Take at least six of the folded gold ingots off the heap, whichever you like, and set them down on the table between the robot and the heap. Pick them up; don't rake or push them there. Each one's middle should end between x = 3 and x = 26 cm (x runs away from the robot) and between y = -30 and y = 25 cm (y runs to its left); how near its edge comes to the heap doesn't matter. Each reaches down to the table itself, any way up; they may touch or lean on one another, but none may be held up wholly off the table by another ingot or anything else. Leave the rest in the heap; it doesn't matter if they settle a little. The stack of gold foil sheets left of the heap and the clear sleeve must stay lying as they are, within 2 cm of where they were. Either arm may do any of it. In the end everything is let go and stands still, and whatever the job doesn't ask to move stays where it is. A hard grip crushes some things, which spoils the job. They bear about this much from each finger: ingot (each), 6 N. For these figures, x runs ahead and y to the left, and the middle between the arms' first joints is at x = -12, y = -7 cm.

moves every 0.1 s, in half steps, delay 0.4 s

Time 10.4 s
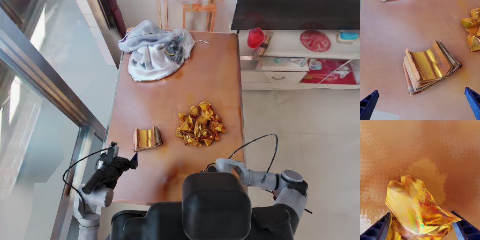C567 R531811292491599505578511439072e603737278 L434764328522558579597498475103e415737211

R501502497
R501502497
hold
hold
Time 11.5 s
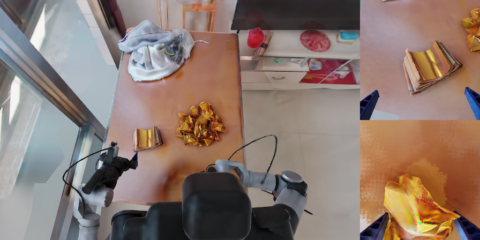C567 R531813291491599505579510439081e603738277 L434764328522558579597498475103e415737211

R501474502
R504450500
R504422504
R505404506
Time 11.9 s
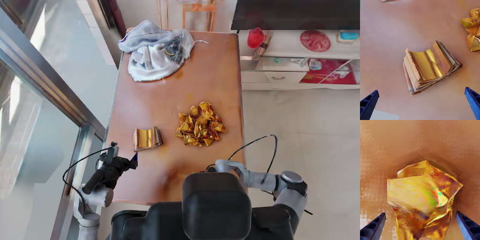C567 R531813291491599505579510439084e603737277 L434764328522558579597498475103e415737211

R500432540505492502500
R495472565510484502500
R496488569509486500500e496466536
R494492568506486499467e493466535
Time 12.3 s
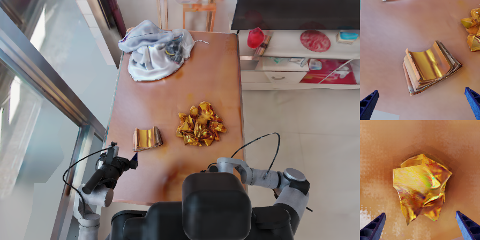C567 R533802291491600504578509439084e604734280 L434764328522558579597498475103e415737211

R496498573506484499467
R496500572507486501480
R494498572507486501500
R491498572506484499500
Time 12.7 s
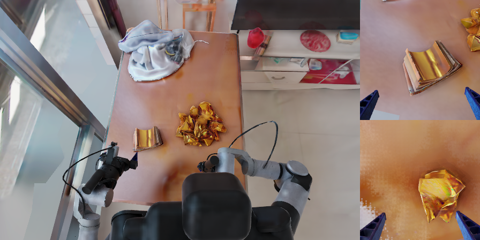C567 R531795303489599508584513448078e603728287 L434764328522558579597498475103e415737211

R493498571507486501500
R493498571507488501500
R494498572507486501500
R491496572507486501500
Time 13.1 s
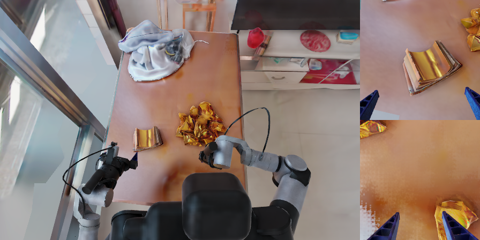C567 R530795317488599512590516459052e601724292 L434764328522558579597498475103e415737211

R493498571506486499500
R491498572507486501500e468500516
R495498570507488501500e469500513
R495498570507488501500
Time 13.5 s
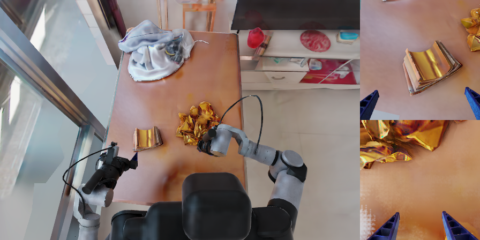C567 R529794332486598515594518471052e597722296 L434764328522558579597498475103e415737211

R493496571506486499500
R495496565504488500500
R496498542503494501500
R498492532
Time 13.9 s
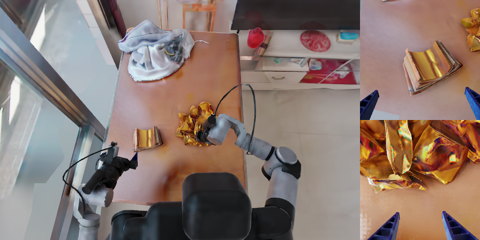C567 R527794346484597519597520483052e591721299 L434764328522558579597498475103e415737211

R496484529500498500500
R497482530
R498486523502498499500
R497490517
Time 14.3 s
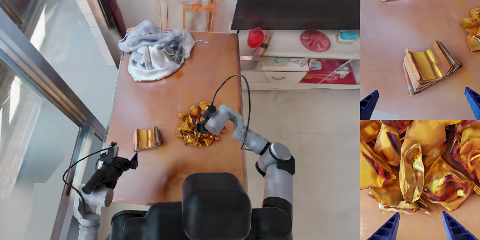C567 R526793357482596520598520491052e585718302 L434764328522558579597498475103e415737211

R497490513
R496492511
R498492510
R498494510
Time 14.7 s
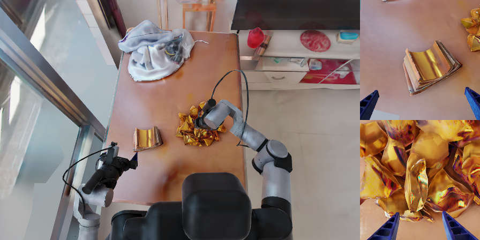C567 R526791362482596521598520492052e582716304 L434764328522558579597498475103e415737211

R499494512
R497494508
R498496505
hold
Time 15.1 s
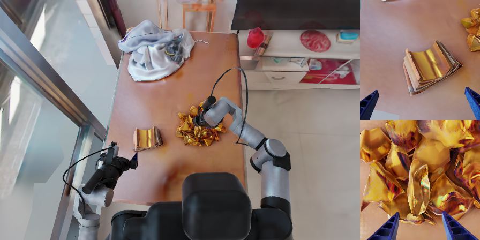C567 R525789365482596521598520492052e580715305 L434764328522558579597498475103e415737211

hold
hold
hold
hold
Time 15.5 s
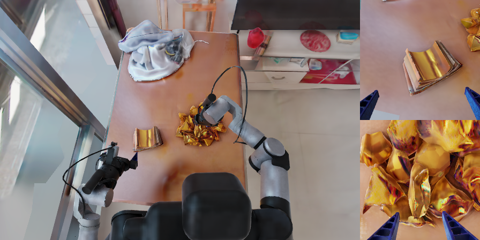C567 R525788366482596521598520492052e578714306 L434764328522558579597498475103e415737211

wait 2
R498516501499500503500
R495530503498502505500
R494554505496504506500
R492560506495504507500
R496554504495506507500
R496542506
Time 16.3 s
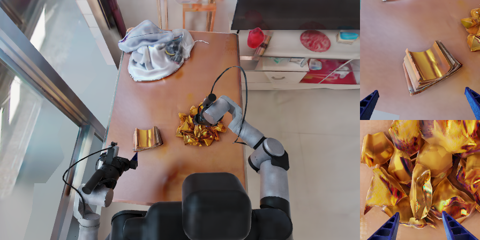C567 R524790367481596521597521493052e577715306 L434764328522558579597498475103e415737211

R496536506
R496530504
R498522505
R497518504
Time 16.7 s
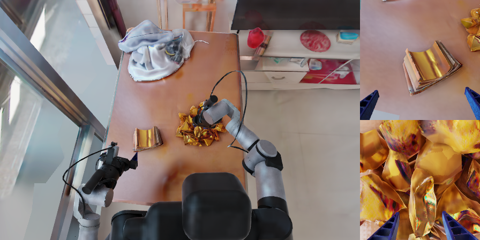C567 R523800368477595519596526490052e572718305 L434764328522558579597498475103e415737211

R499514503
R499508503
R499506503
R497508504
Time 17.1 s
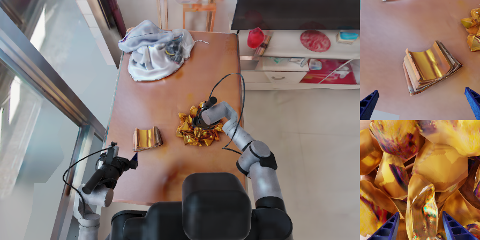C567 R521806369477595519596526489052e567719304 L434764328522558579597498475103e415737211

R499512503
R499512503
R499506503
R499502503500500500484
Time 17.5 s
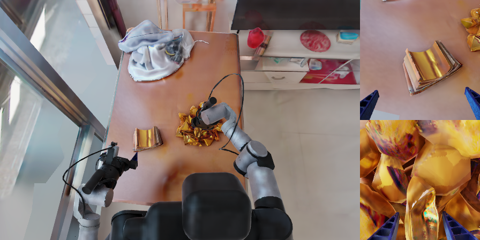C567 R521808369477595519596526489052e564719304 L434764328522558579597498475103e415737211

R501500502502500499484
R500500500500500500491
hold
hold
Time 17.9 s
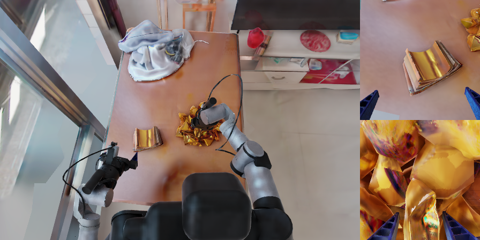C567 R521810370477595519596526489049e561719304 L434764328522558579597498475103e415737211

hold
hold
hold
hold
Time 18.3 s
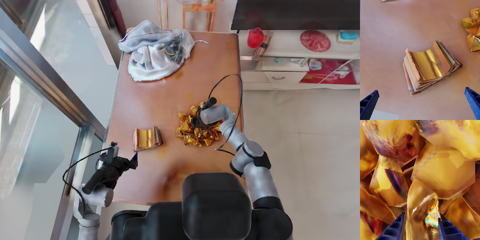C567 R521810370477595519596526489038e561719304 L434764328522558579597498475103e415737211

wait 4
R502488499
R503476496
R504456494
R503442487
R499434476
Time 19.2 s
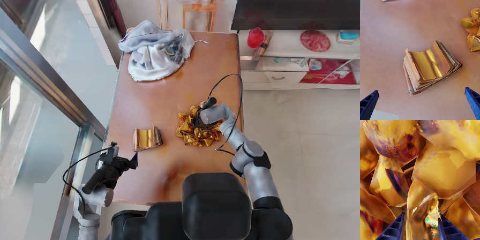C567 R521809370476595519596526489038e562719304 L434764328522558579597498475103e415737211

R494436461
R493464472
R493490490
hold
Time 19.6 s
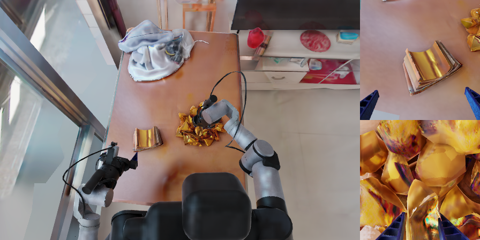C567 R522799368477595519596526488038e571718305 L434764328522558579597498475103e415737211

hold
hold
R496502475500492500500
R493504450500482500500
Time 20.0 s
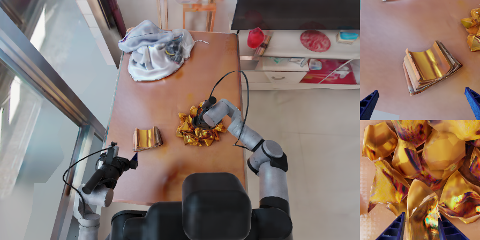C567 R521793364476595519596526489038e578717304 L434764328522558579597498475103e415737211

R489506434500474500500
R487504428500472500500
R487504433500474500500
R487504433500474500500
R487504428500472500500
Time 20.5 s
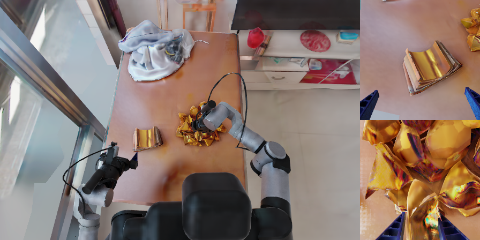C567 R520794357475595517597526497038e582719303 L434764328522558579597498475103e415737211

R488504432500474500500
R488508432500474500500e512522483
R487512430500470500500e509526482
R486510440500474500500
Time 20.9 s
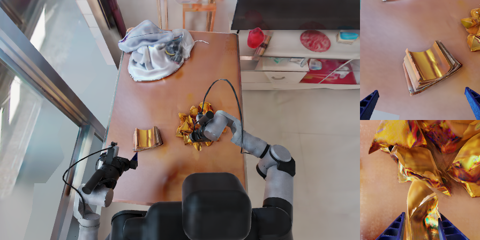C567 R517794343472595512595526516038e587721300 L434764328522558579597498475103e415737211

R490530458500484500500
R494548465500490500500
R496548470498492501500
R496540484
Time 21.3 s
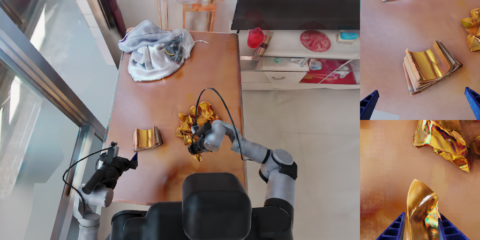C567 R515796330471595506590525534038e590725297 L434764328522558579597498475103e415737211

R500534496
R501530497
R500524500
R500520500
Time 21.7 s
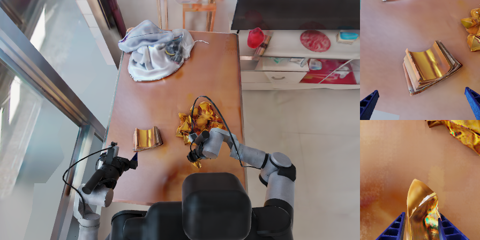C567 R514804323470595504587526541038e590729294 L434764328522558579597498475103e415737211

R500516500
R500514500
R499514498
R499514498
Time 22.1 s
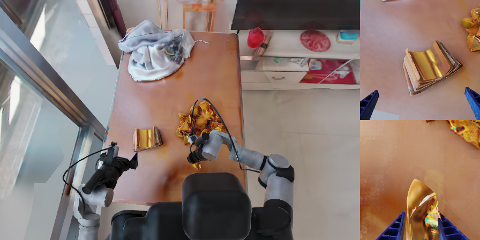C567 R514810323470595504587526541038e589731293 L434764328522558579597498475103e415737211

R499512498
R500508500
R498504501
hold
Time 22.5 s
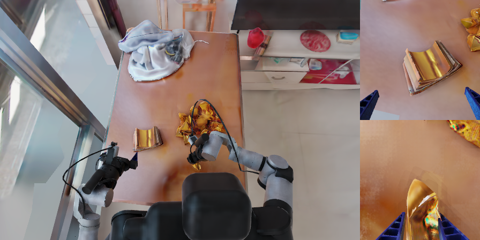C567 R514813323470595504587526541038e588732292 L434764328522558579597498475103e415737211

hold
hold
hold
R500500500500500500513
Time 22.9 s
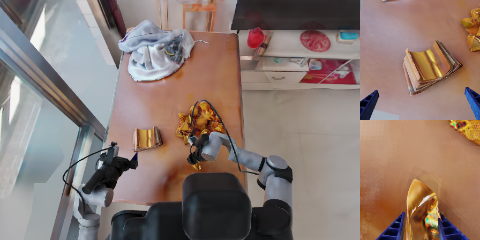C567 R514814323470595504587526541038e588733292 L434764328522558579597498475103e415737211

R500500500500500500513
R500500500500500500508
hold
hold
hold
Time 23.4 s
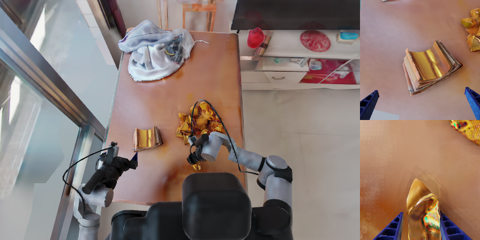C567 R514814323470595504587526541046e588733292 L434764328522558579597498475103e415737211

R506478499
R514454497
R524424504
R529406504
R526428521508492494500
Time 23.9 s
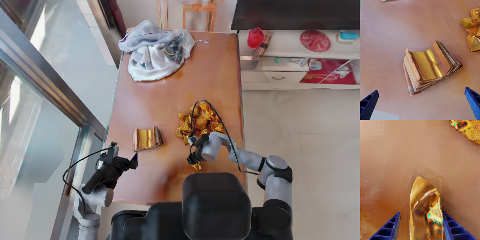C567 R514814323470595503587526541050e589732292 L434764328522558579597498475103e415737211

R519460533512482487500
R519482542513476482527
R519492547513476480527
R520496548513476480515e470488517
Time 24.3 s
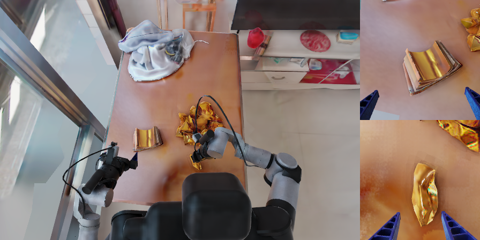C567 R519799323471596504587525542050e594726294 L434764328522558579597498475103e415737211

R521496550515476481500e472490516
R518496549513476482500
R518496549513474480500
R520496548515476481500
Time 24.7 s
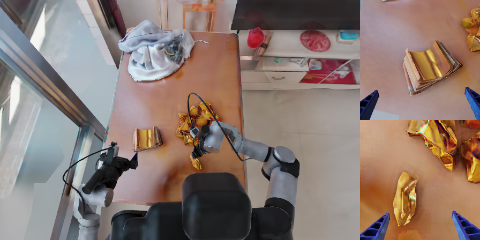C567 R523796332482598509580509559076e590721299 L434764328522558579597498475103e415737211

R519496547513478482500
R511498526508486489500
R519478538504494494500
R532460555503496496500
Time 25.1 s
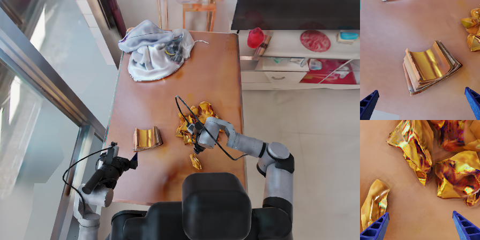C567 R527795342493598517568492573077e585718302 L434764328522558579597498475103e415737211

R528466547
R509488513
hold
hold
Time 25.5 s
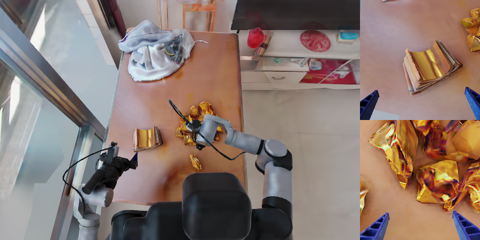C567 R531792350498598521559484579077e583715304 L434764328522558579597498475103e415737211

hold
R501514502
R503530505
R506554508
R504560509
R505554506
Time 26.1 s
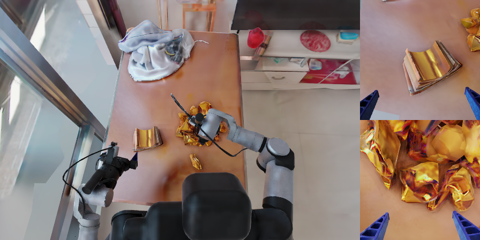C567 R533790354499597523560483578077e583713305 L434764328522558579597498475103e415737211

R504542507
R504536507
R503530505
R504524504
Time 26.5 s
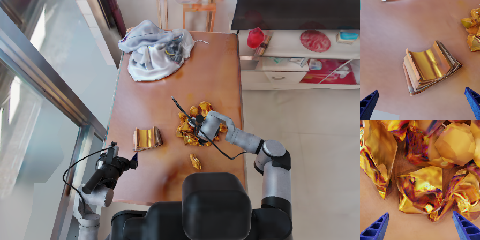C567 R533799356498597523559483579077e581717304 L434764328522558579597498475103e415737211

R502520504
R502516504
R501510502
R503508501
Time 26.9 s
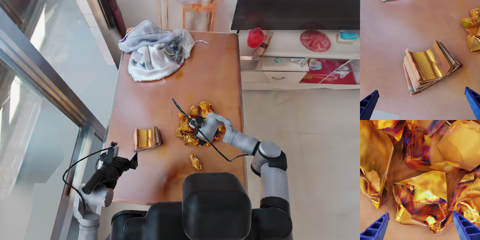C567 R533806357499597523559483578077e579719303 L434764328522558579597498475103e415737211

R501512502
R501514502
R503514501
R503508501
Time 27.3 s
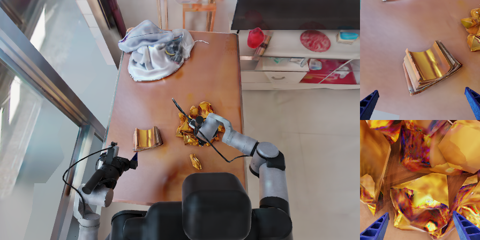C567 R533808358499597522560483578077e577721303 L434764328522558579597498475103e415737211

R502504499499498498484
R500502500500498500484
R500500500500500500491
hold
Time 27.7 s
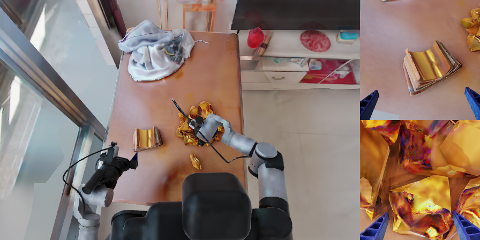C567 R533811358499597522560483578077e576721303 L434764328522558579597498475103e415737211

hold
hold
hold
hold
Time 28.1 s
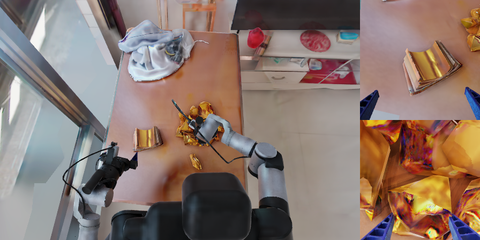C567 R533811358499597522559483579063e576721303 L434764328522558579597498475103e415737211

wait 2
R500486500
R500472500
R499448498
R499432494
R500422482
R500418469
R498450479
R494484496
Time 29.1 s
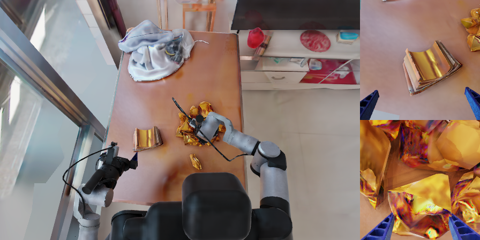C567 R534804357500598522559483579063e579719303 L434764328522558579597498475103e415737211

hold
hold
R504504480500506500500
R505508462500510500500
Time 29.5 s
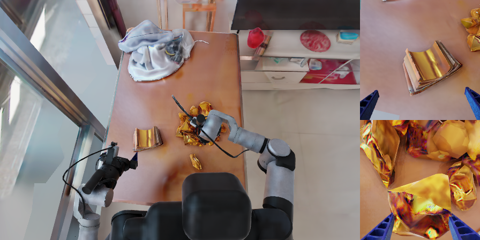C567 R534792353499597522559483579063e585714304 L434764328522558579597498475103e415737211

R509514442500514500500
R511516432500518500500
R510514439498514501500
R508514440498514501500
R510516435500518500500
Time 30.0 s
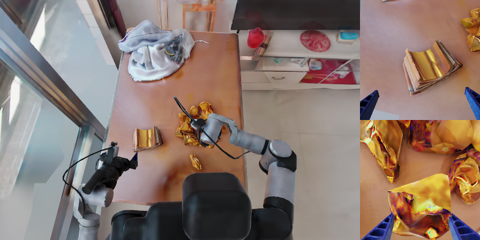C567 R535793348500597523564483575063e587715303 L434764328522558579597498475103e415737211

R507516438499514498500
R508524449499512498500
R507532456500512500500
R505534457498510501500
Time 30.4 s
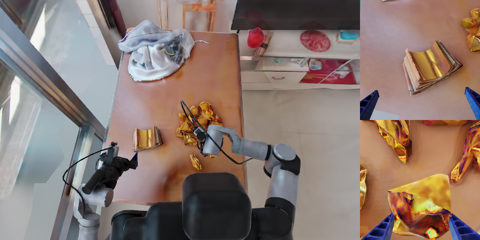C567 R537795336503597522574483565063e591719300 L434764328522558579597498475103e415737211

R502520472500506500500e504500498
R500520487e499496503
R501522497
R503524496
